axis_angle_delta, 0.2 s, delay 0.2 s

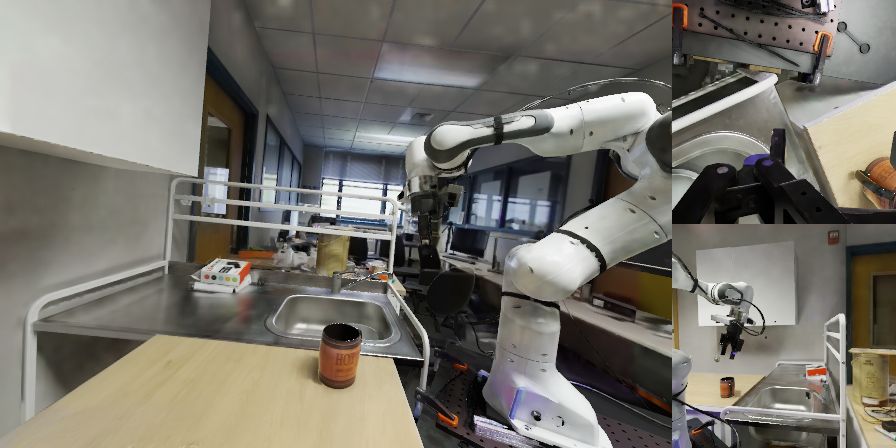R 240 15 288, -21 18 -96, -14 97 22, 66. Camera 90 731 383, 54 -84 -5, -83 -54 9

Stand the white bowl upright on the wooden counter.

position: 10.1 -1.1 -8.9; rotation: -0.90 -0.40 -0.17 13.6; gripper: 4.2
